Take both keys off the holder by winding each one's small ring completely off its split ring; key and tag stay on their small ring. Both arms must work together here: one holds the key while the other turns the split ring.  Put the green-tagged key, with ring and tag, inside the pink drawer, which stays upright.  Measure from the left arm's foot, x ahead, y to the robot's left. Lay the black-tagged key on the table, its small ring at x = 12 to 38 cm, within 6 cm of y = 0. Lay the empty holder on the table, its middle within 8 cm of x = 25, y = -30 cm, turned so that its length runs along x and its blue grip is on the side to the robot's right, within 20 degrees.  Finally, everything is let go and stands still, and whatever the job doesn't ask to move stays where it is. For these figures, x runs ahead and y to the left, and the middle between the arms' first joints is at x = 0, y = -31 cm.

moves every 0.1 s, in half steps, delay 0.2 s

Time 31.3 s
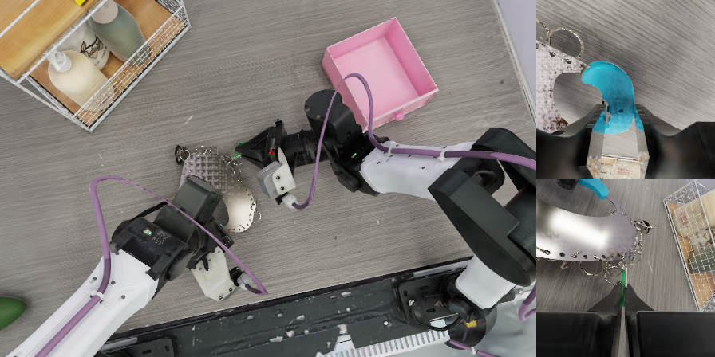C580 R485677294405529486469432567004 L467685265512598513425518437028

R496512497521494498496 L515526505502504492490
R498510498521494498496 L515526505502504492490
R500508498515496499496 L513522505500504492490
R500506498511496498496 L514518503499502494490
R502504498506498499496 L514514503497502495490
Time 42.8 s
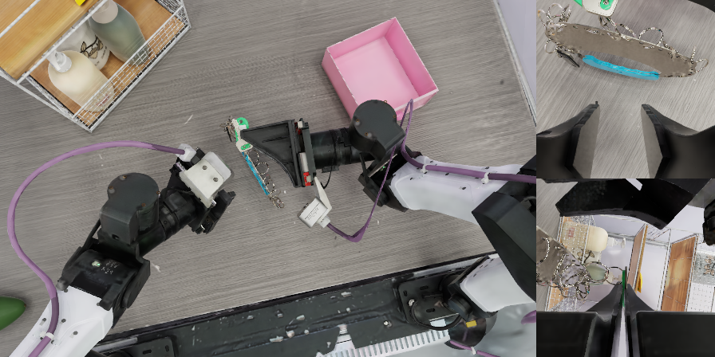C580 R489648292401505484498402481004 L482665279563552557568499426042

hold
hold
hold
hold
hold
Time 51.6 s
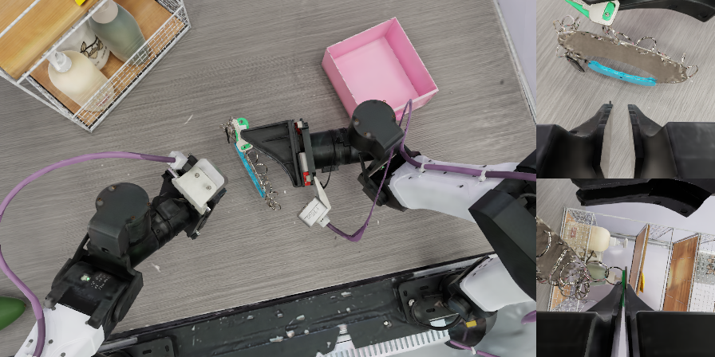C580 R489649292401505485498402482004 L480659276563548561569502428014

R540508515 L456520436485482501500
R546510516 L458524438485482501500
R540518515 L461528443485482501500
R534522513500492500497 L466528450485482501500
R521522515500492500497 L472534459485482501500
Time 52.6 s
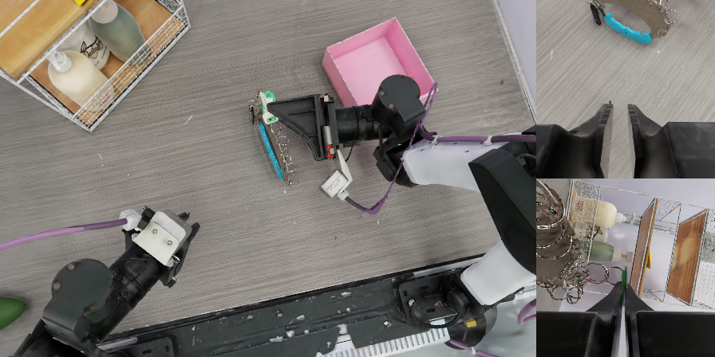C580 R499652304401504489498402480004 L471652262554544571579502439014

R451510500496494497497 L490532490489494502500
R447508499495496497497 L490532490491496502500
R448512495493498496497 L492526490492496500500
R448514493493500496497 L495516493
R450514487491500496497 L496506497
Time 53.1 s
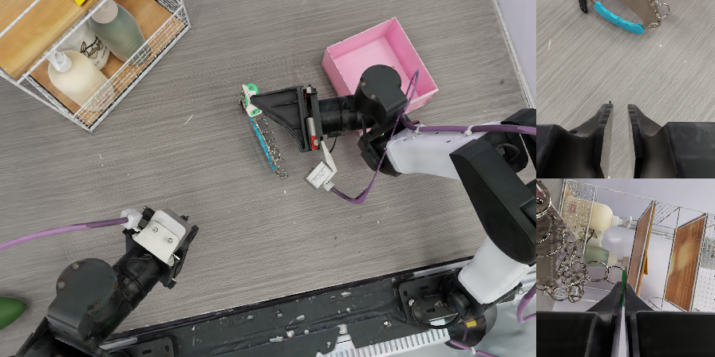C580 R493651307401503486500403477004 L470655261552547571581501441014

R450512485491500496497
R453512482491500496497
R454510478491502496497
R457510471491502496497
R460510467491502496497
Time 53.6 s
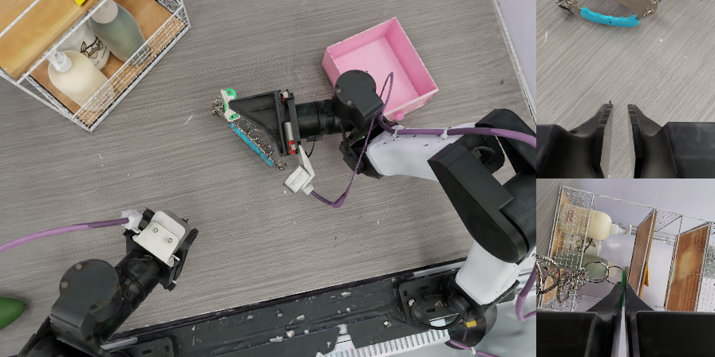C580 R483652305401503485501403477004 L469657260551549571581499442014

R467510462493502496497
R471510461493502496497
R478510457493502496497
R486510450495502497497
R495508444495502497497
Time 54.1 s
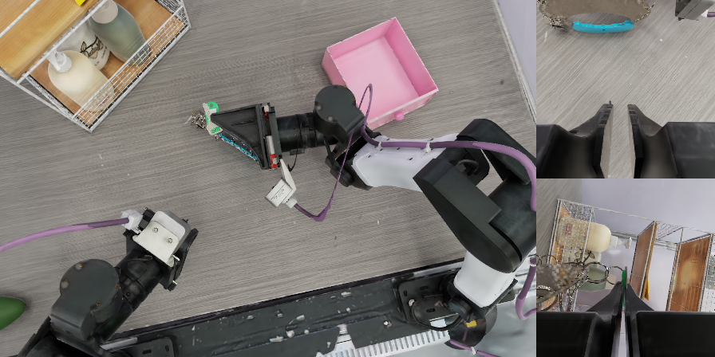C580 R476652299401503485500402478004 L469657260551549571581499442014

R502502443
R507492446
R510482453
R513480460
R511482470
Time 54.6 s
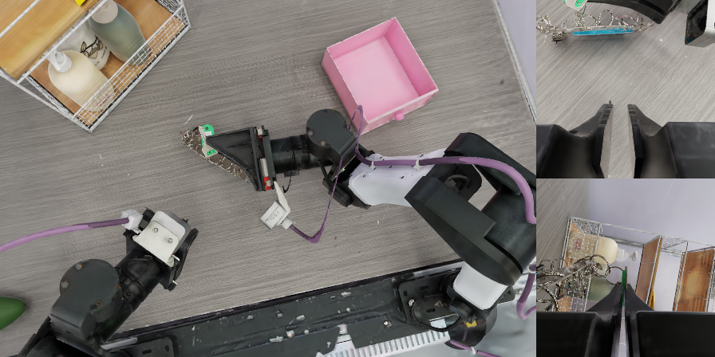C580 R475656291401506485497402480004 L469657260551549571581499442014

R510484471
R510484471
R513484468
R513484466
R513482466
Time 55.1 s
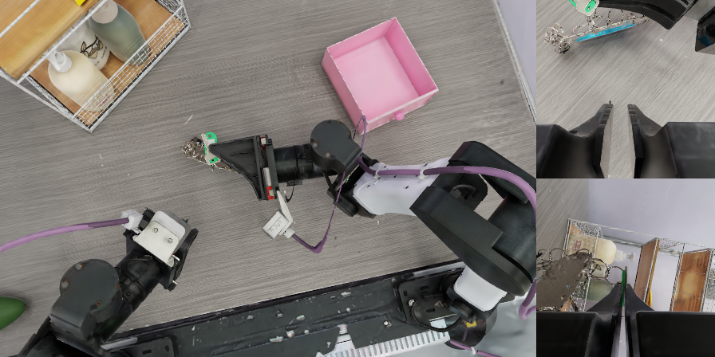C580 R476656288401506486497402480004 L469657260551549571581499442014

R510484471
R507484477
R506484481
R506484481
R506484481
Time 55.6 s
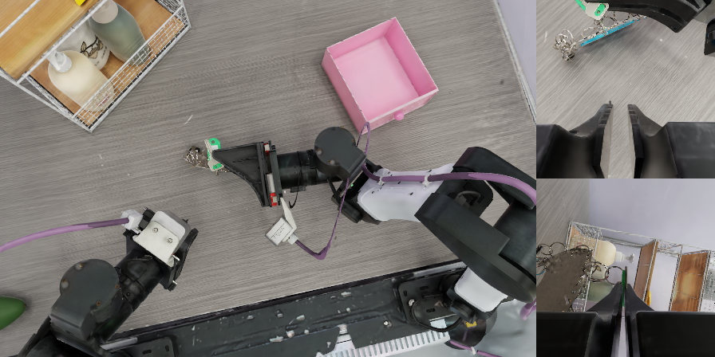C580 R477656286401506486497402480004 L469657260551549571581499442014

R506484481
R504484482
R500488490
R499496496
hold
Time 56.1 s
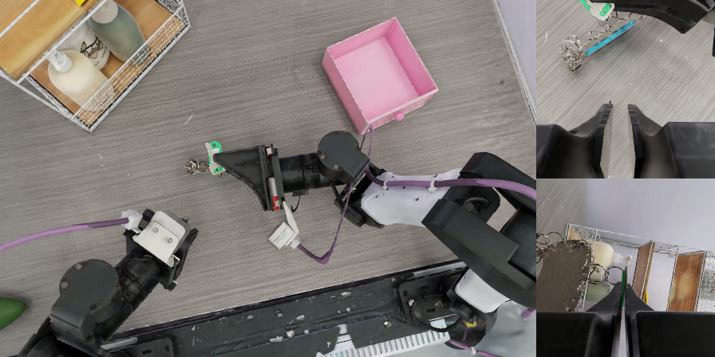C580 R478654284401505486498402480004 L469657260551549571581499442014

R502504500
R500504500
R500506500
R500504500
hold
hold
R500504500
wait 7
R504496503500496500497
R505490503502494500497
R507486504504492501497
R511480506506490501497
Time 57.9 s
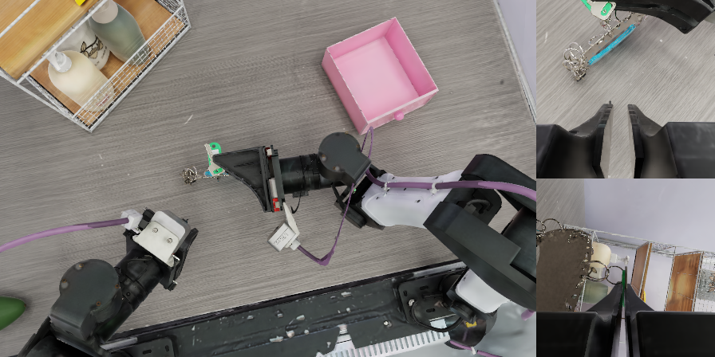C580 R478653283401504485499402480004 L469657260551549571581499442014

R511476504509488504497
R511470508511488504497
R509470506511488506497
R505468505513488507497
R505466507516486510497
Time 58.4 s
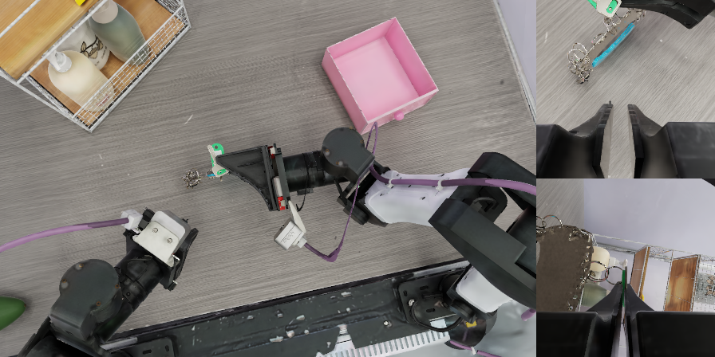C580 R480653283402505481499402479004 L469657260551549571581499442014

R502464509520486512497
R502464509521484515497
R500466508523484517497
R500468508525484518497
R500474510527484518497
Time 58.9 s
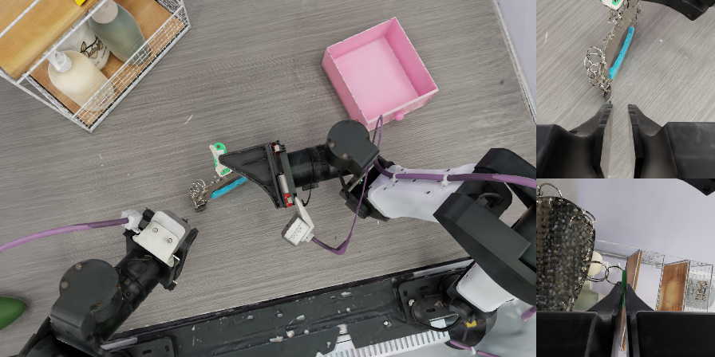C580 R481650282403503475504403475004 L469657260551549571581499442014

R502476511527484518497
R502476511526486520497
R502478511526486520497
R502478509526486520497
R502478509527486518497
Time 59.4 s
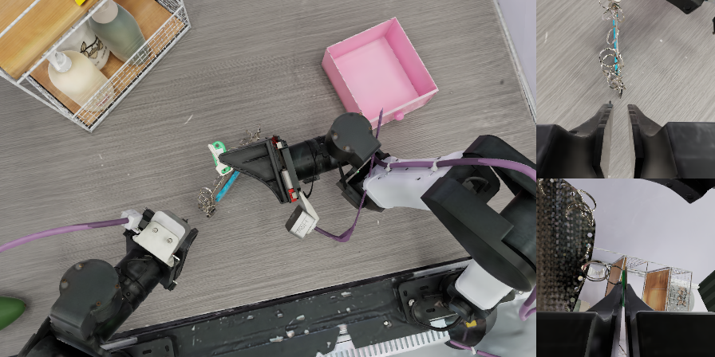C580 R481649282405499468512406468004 L469657260551549571581499442014

R502480511527486518497
R502484511521490515497
R501488513516494512497
R501492513511496508497
R501492515509498506497
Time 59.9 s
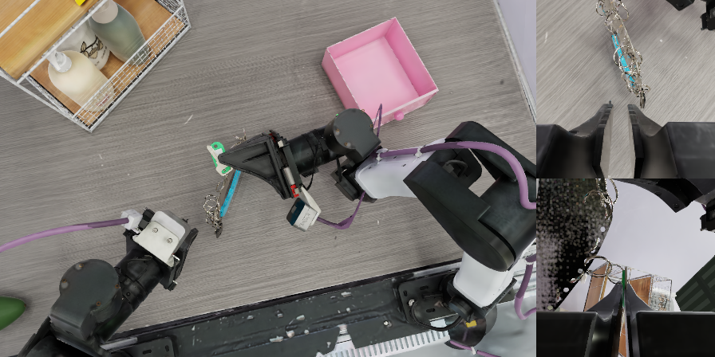C580 R481647282409495459523412459004 L469657260551549571581499442014

R500494518505500503497
R500496518
R499496516
R498500510
R497504504
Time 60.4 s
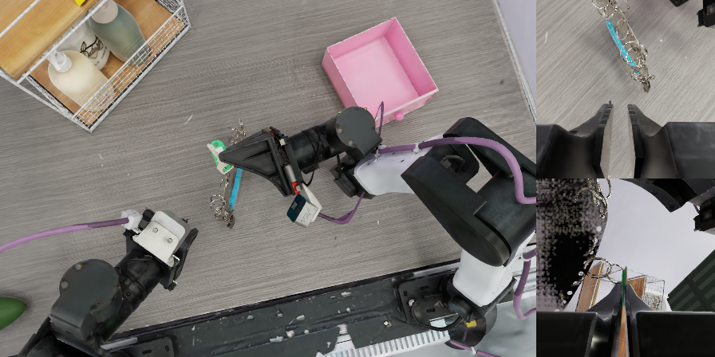C580 R482645283410494458526414456004 L469657260551549571581499442014

hold
hold
hold
hold
hold
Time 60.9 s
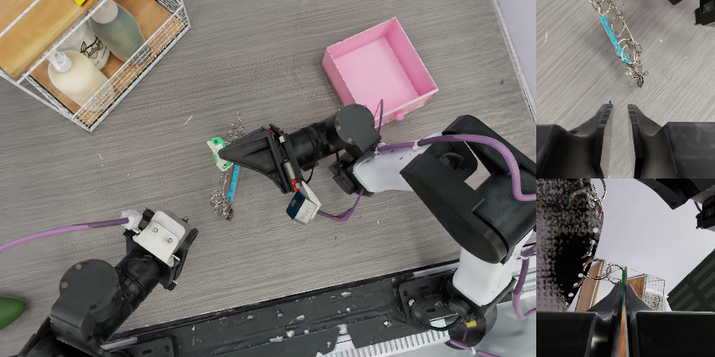C580 R482646283410494458527414456004 L469657260551549571581499442014

hold
hold
hold
hold
hold
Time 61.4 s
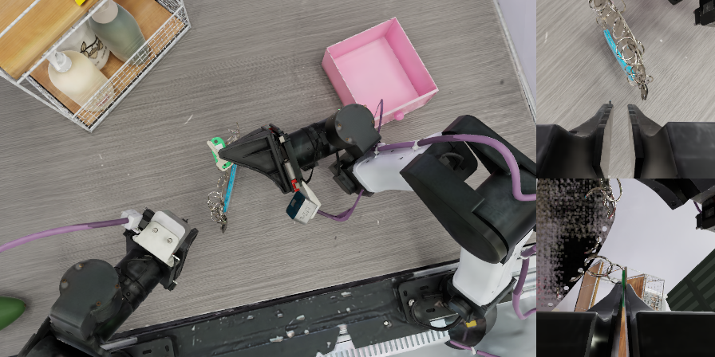C580 R482646283410494458527414456004 L469657260551549571581499442014

hold
hold
hold
hold
hold
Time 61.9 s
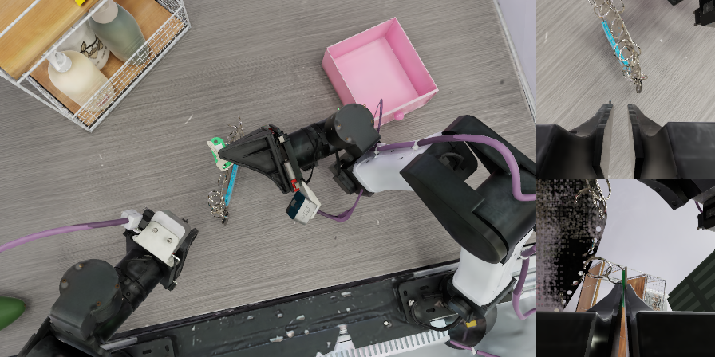C580 R482646283410494458526414456004 L469657260551549571581499442014

hold
hold
hold
hold
hold
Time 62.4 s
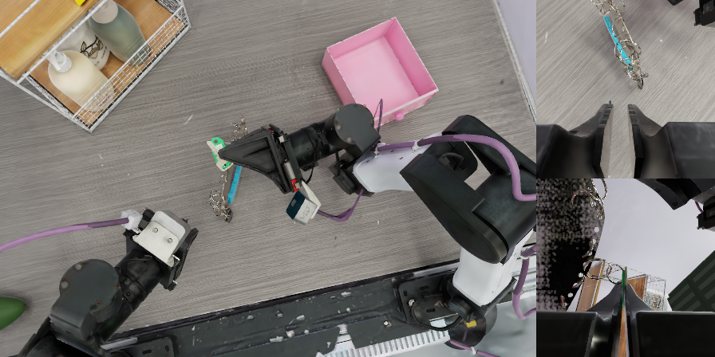C580 R482646283410494458526414456004 L469657260551549571581499442014

hold
hold
hold
hold
hold
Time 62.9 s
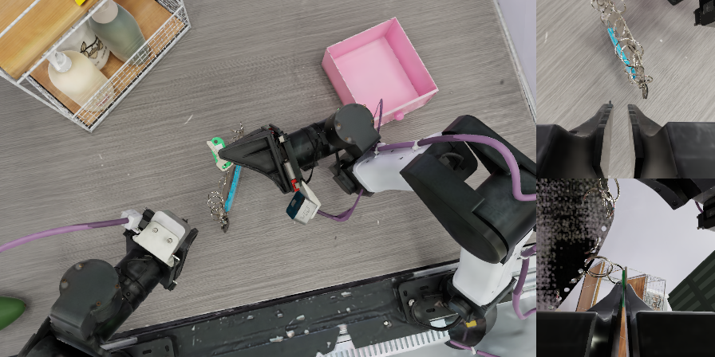C580 R482646283410494458526414456004 L469657260551549571581499442014

hold
hold
hold
hold
hold
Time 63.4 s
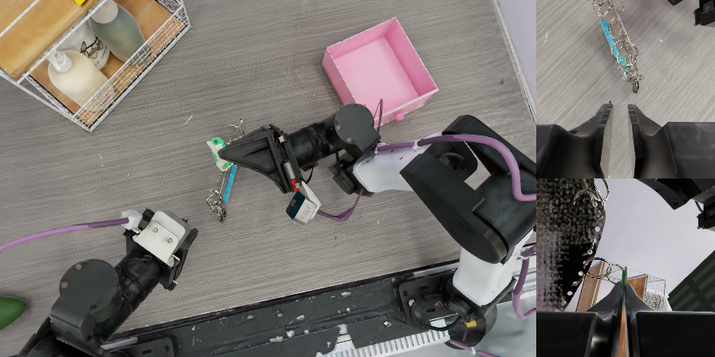C580 R482646283410494458526414456004 L469657260551549571581499442014

hold
hold
hold
hold
hold
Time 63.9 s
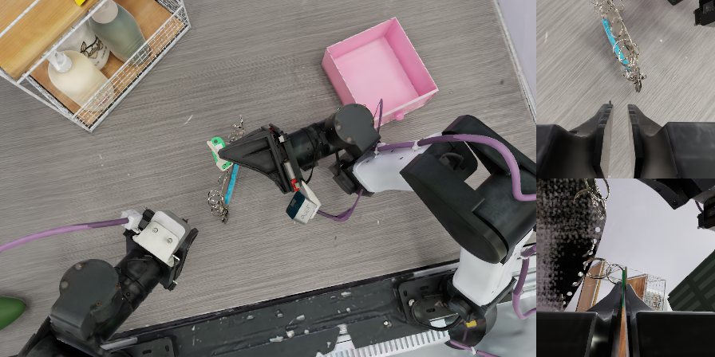C580 R482646283409494458526414456004 L469657260551549571581499442014

hold
hold
hold
hold
hold
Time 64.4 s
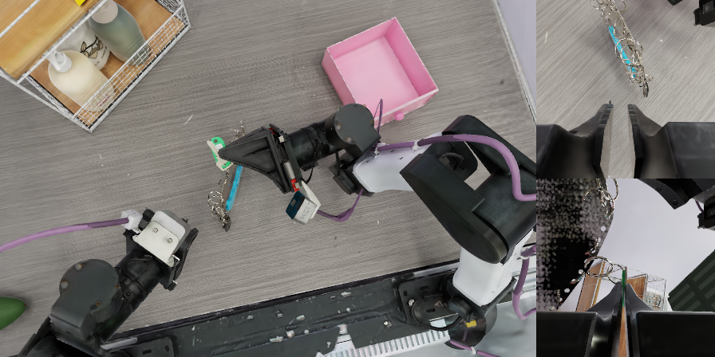C580 R482646284409494458526414456004 L469657260551549571581499442014

hold
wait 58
R514502509493506492497 L494496499502504500506
R529506516487512485497 L488492498502508498506
R534510524480518477497 L482490496502512498505
R533516525475522474497 L486490491502518498500
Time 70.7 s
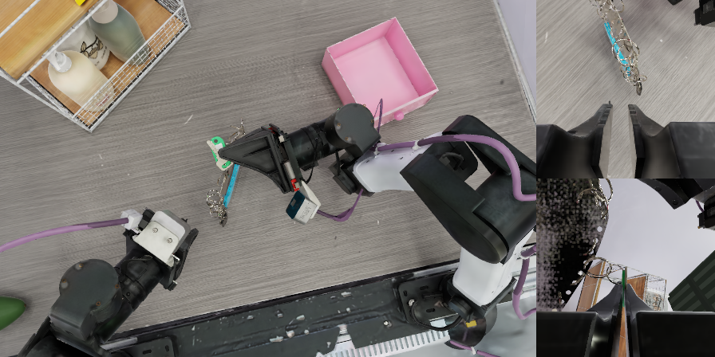C580 R482646284409494459525414457004 L469657260551549571581499442017

R521528525472522469497 L493492484502522498500
R513544527468524467497 L499492484502526498500
R507554526465524464497 L501490484503526496500
R505554526465524464497 L501492484503526496500
R484554525466524466497 L503490484503526496500
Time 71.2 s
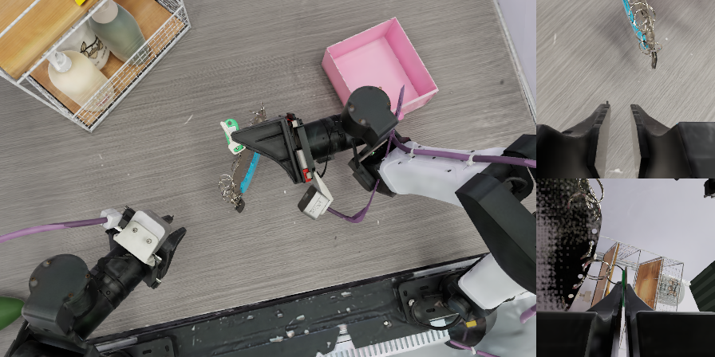C580 R486643289405500469513408462004 L465656261554547570580499440020

R464548525470522469497 L506490483503526496500
R436540521475520474497 L507490485503526496500
R416534513476518477497 L507490485503526495500
R415546507478516479497 L509488488503526495500
R422566502478514479497 L509486488503526495500
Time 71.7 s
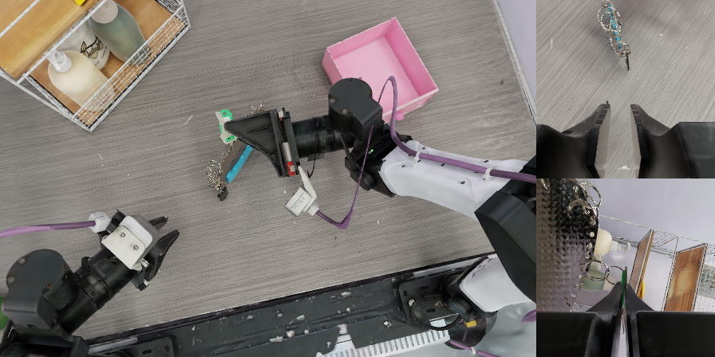C580 R481648295402512482492403477004 L462656260561545566574500432020

R435576499479514481497 L513486488503526495500
R442572496483512484497 L512482490503526495500
R452560484488508489497 L512480490505526495500
R461554473491506492497 L512480492505526495500
R476548460493504494497 L514482491506526493500
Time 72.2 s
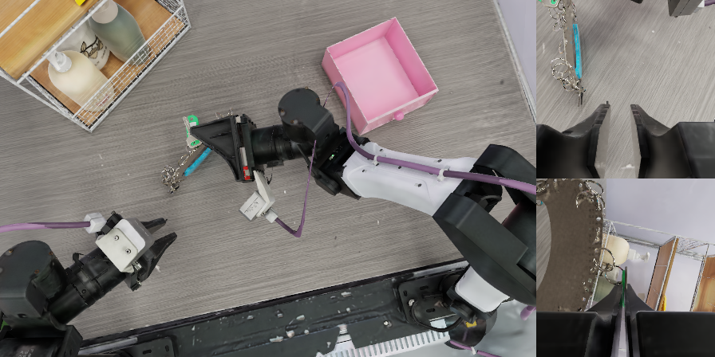C580 R468655295403520488482403485004 L461656259567543560567499426020

R483540447495502497497 L514484491504526493500
R498536440495502497497 L516484493506526491500
R513538437493502494497 L518484494506526491500
R523532437493502494497 L519486496506526491500
R527514440 L519486498506526491500
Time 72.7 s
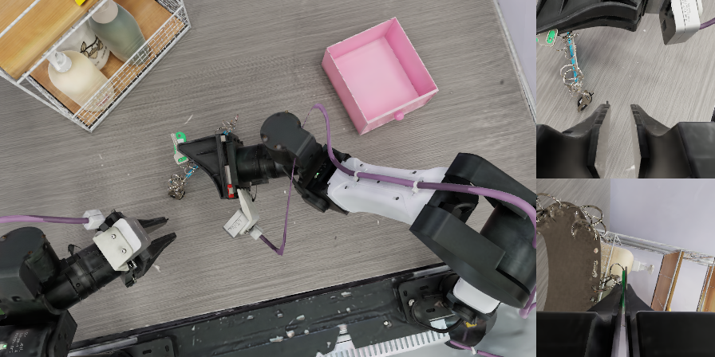C580 R463659288403521489480403486004 L462657259574542553559498420020

R533500440 L518486500506526491500
R535492440 L520488502506526491500
R540490447 L522488503508526491500
R540490455 L522490505508526489500
R527492467 L520484504508520491500
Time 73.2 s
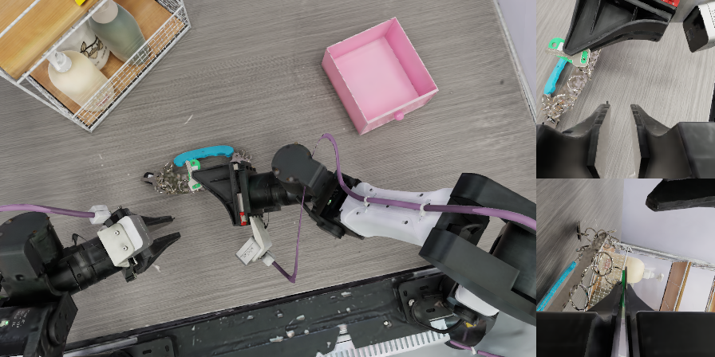C580 R469663278404524489477403489004 L463659260580540545550496414020

R525492470 L521484506510520490500
R522490472 L523484509510522490500
R522494472 L519484508510520490500
R522490474 L521486506508520489500
R519490477 L523482505510520490500
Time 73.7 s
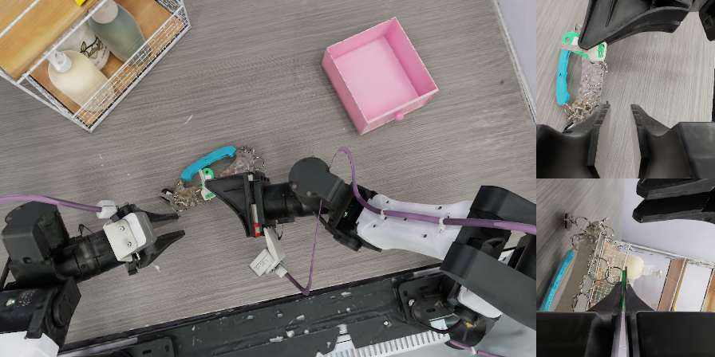C580 R474663275403524491477403489004 L465662261584539539544496410020

R521492478 L525484505508520489500
R523492480 L527486506506520491500
R522492482 L527486506506520491500
R524492485 L527486506508520489500
R521496486 L526484503508518489500
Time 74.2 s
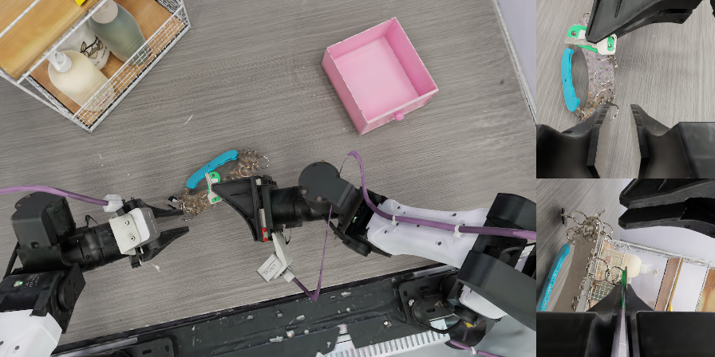C580 R477661273403524491477403488004 L466664262586537535539496408020

R517500485 L522482501506516489500
R512506484498494500497 L521478496506514491500
R511508486496494499497 L517478495504512491500
R509508486496494499497 L517478495504512493500
R509508486496494499497 L517478495504510493500
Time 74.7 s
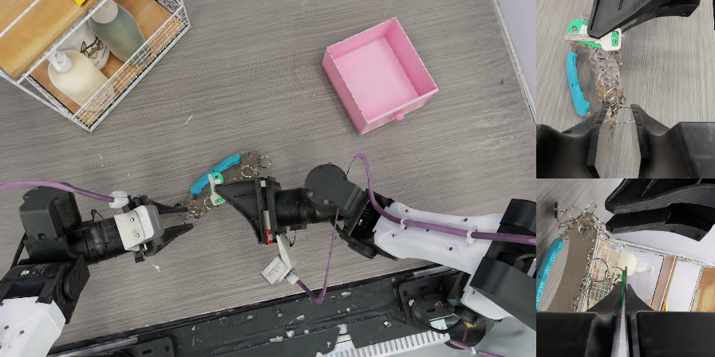C580 R478659272403522491479403488004 L467665264588536532535498406020

R509508486 L515482495502510492500
R506502491 L510492492497506493500
R503498495 L503496495
R498494500 L501500496
R498494502
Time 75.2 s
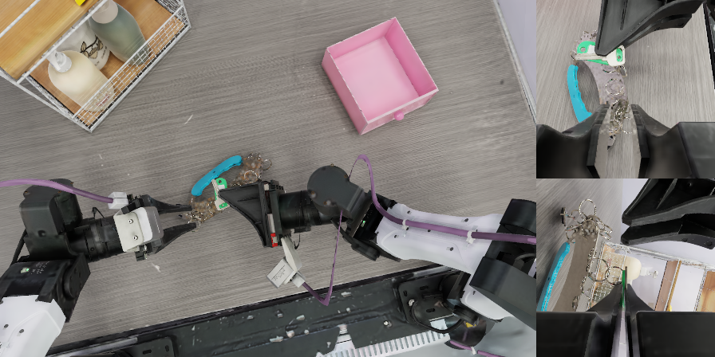C580 R480661270404524488478403489004 L470662264590532529530499405020

L498504498
L498504500
hold
hold
hold
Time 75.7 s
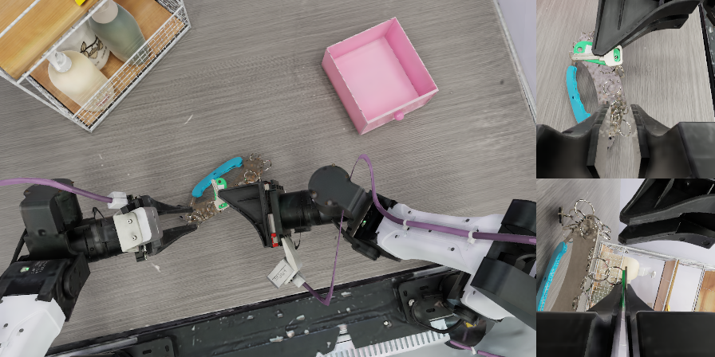C580 R480660270403523488479403489004 L470662263591531528530498405020

hold
hold
hold
hold
hold
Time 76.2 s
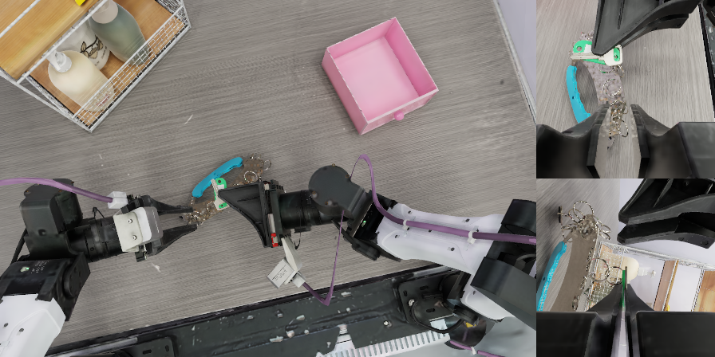C580 R480660270403522488479403489004 L470662263591531528530498405020

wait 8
R496486507 L495494493502496500500
R493474515 L492486488502492500500
R486464526 L490478481502490498500
R478456534 L489474475500488498500
R476460538 L489480475495486495500
R473472539 L491486476491486494500
R468484546499496496497 L492492478491486494500
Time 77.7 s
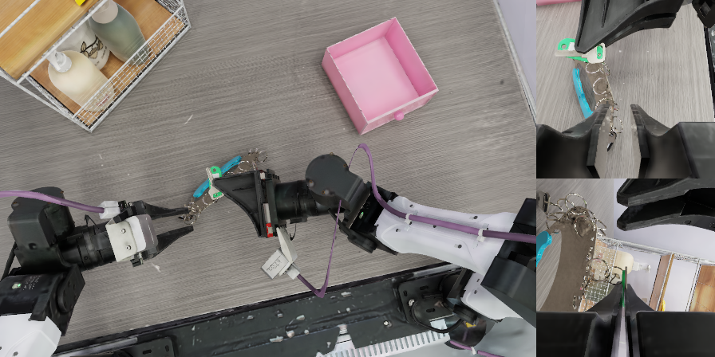C580 R478656274403521490480403488004 L469658262590530531532502405020

R460494553499496494497 L493490484491486496500
R454508564499496494497 L496490489493484494500
R455514570499496494497 L497490495495484495500
R469516551499496494497 L497498495497486495500
R476518554496500491497 L498494502499486496500
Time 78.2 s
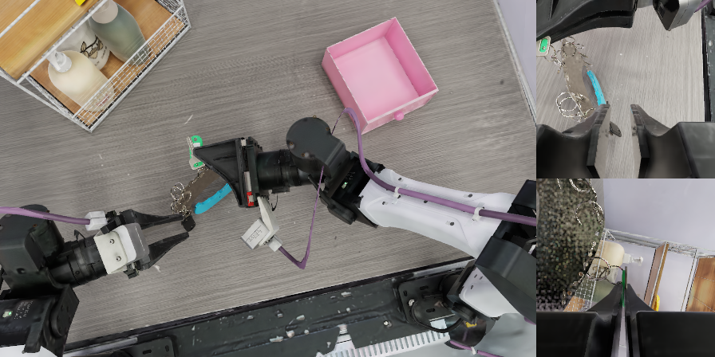C580 R471649285402520491482402489004 L468654260588528537539501408020

R480520557493502486497 L499492504501486496500
R481520549492502488497 L499492504501488496500
R483532550491504486497 L499490506503488495500
R488542549489506483497 L501490506503488495500
R507544546491504486497 L503490507503486495500
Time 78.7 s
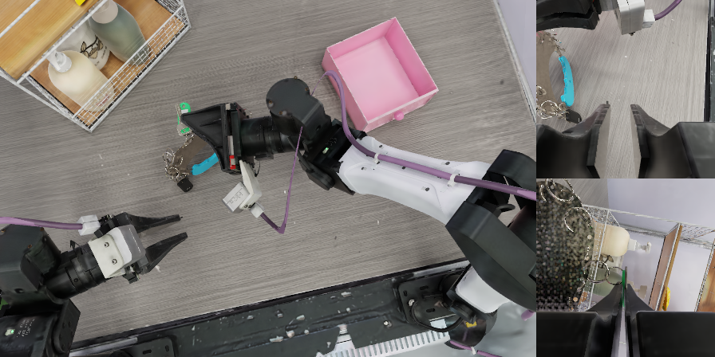C580 R466650299403522494478403492004 L467653259585526545547499412020

R526542540494504489497 L504486509503486495500
R559542531496500491497 L506486511505484495500
R575544522496498491497 L505486513504484493500
R584544491494494491497 L503488513506484493500
R586532463495492493497 L503486515506484493500
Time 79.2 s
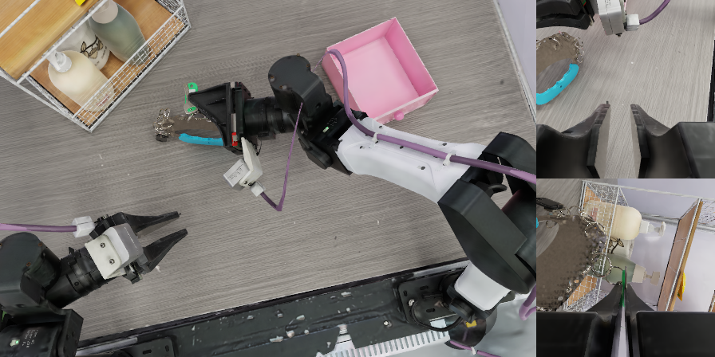C580 R469654309403526499475403495004 L467651261583524551553499415020

R574508432499490496497 L505486515506482493500
R559496412500488498496 L505486515508482493500
R522486415500490500496 L505486515508482493500
R489482424500492500496 L502486519508482493500
R459474432500492500496 L502486519508482493500
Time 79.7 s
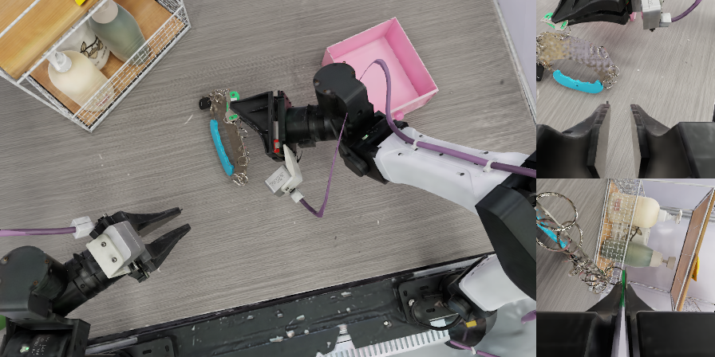C580 R485658306404529499471404498004 L468649262579521558560498420020

R446474435 L502488519508482493500
R459472451495500493496 L504490519510484492500
R472468468494506489497 L504488519512484490500
R484464480493508486497 L508486522515486489500
R491462484493508484497 L509486524515486487500
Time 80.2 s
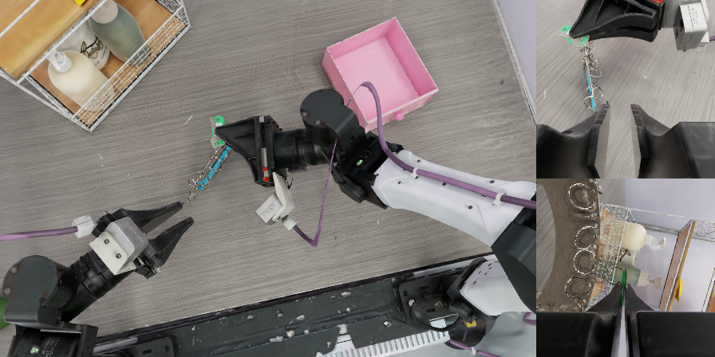C580 R478653294404529495472404496004 L469649265574518564566498425020

R497464485493506486497 L511482527517486487500
R501468486495506487497 L510478529519486486500
R505468487496504489497 L512476529519486486500
R507468485496502489497 L514472532521486486500
R509464486498502491497 L516470532521486486500
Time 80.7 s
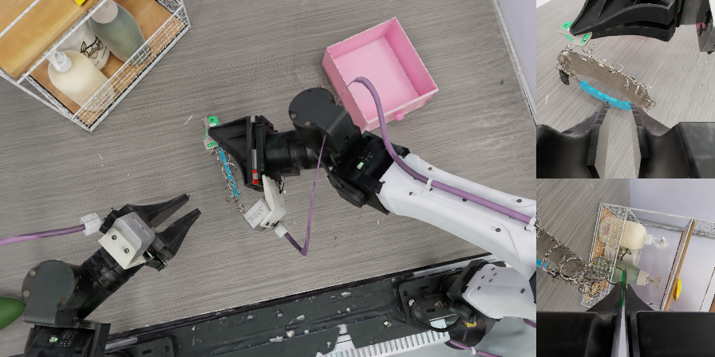C580 R477648292406535498465406500004 L471650268572512569570497428020

R511460486497500493497 L516470532524486485500
R513460486499500494497 L514468532524486485500
R515462489499500494497 L512468529524488485500
R514466491 L509462524523488487500
R515470495 L508460520521490486500
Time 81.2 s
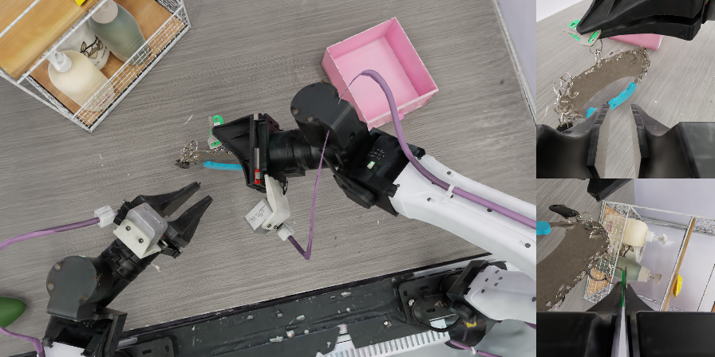C580 R479644292408539499461408503004 L475651273569506572572497431020

R515472497503500496497 L507462516519490488500
R516472499 L507466514517490487500
R516468499505498497497 L507470514517492489500
R514468501 L506470511515492489500
R510470500 L503470507514494491500
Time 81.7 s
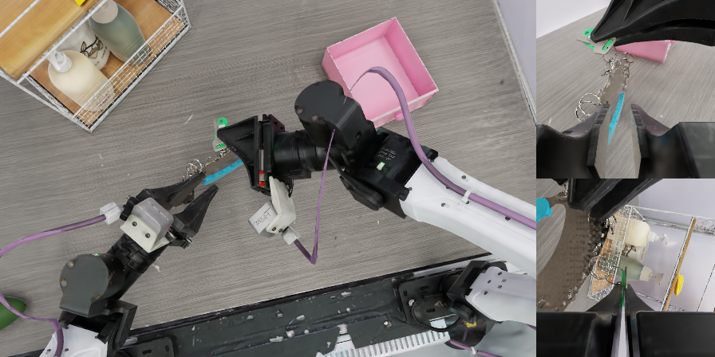C580 R481642290409542498458409505004 L477650277566499575575498434020

R505476497 L501468504514494491500
R501478494 L500470502512496492500
R501478496 L500476500509496494500
R501476496 L500478498508498493500
R501478496 L500480498508498493500
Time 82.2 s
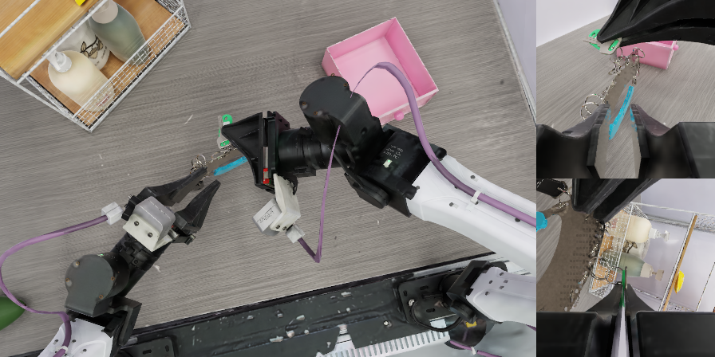C580 R483641291410543499457410505004 L478649278565496576576499435020

R499482496 L498486498505498495500
R499492496 L498492498
hold
R498504498
R498504498
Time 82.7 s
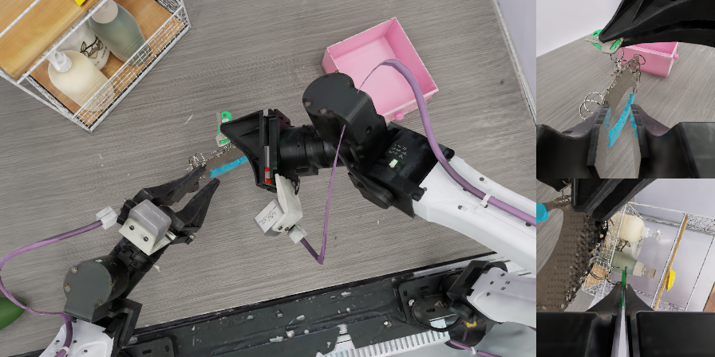C580 R483638291409542499458409502004 L478646278563491577577499436020

hold
hold
hold
hold
L500504500
